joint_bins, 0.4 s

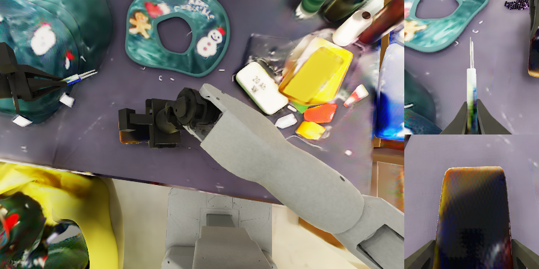R joints -20 -13 57 95 18 -40 59, 392 212 57, -8 63 -78, 99 12 0, 70. L joints -14 55 5 -95 18 10 67, 484 407 134, 29 -70 -65, -92 -38 0, 9. Camera 313 63 583, 12 3 -99, 2 -100 -3

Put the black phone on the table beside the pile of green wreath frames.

130 141 134 118 132 126 120 83 128 128 128 128 128 128 128 0
